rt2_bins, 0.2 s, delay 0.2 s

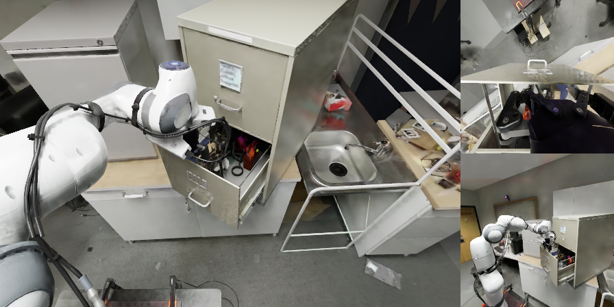R 506 -203 405, -1 2 -100, 55 83 1, 88. Camera 8 -340 1006, 66 1 -75, 0 -100 0

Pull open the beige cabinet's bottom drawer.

0 113 138 128 128 128 128 0
